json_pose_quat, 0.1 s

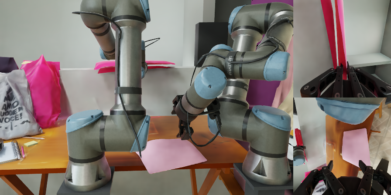R 97 -7 170, 75 14 -64, -63 -12 -77, 88. L 724 100 363, 99 -9 12, -12 -3 99, 13. Camera -734 139 447, 98 -4 -20, -4 -100 -1
{"right": {"position": [0.097, -0.007, 0.170], "rotation": [0.326, -0.697, 0.579, -0.269], "gripper": 0.088}, "left": {"position": [0.724, 0.100, 0.363], "rotation": [0.540, 0.501, 0.437, 0.516], "gripper": 0.013}}

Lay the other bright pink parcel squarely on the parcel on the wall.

{"right": {"position": [0.049, 0.006, 0.119], "rotation": [0.366, -0.671, 0.567, -0.308], "gripper": 0.087}, "left": {"position": [0.729, 0.102, 0.348], "rotation": [0.539, 0.501, 0.437, 0.516], "gripper": 0.000}}
